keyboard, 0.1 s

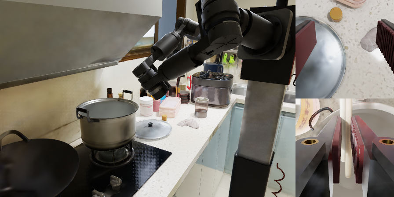R 199 380 1679, -8 98 -18, -87 2 50, 8. L 137 304 1166, -3 90 43, 100 0 7, 56. Camera 529, 0 31 95, 100 0 0

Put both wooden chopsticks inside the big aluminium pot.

R> a21 r3 s66 q5 x8 L> z2
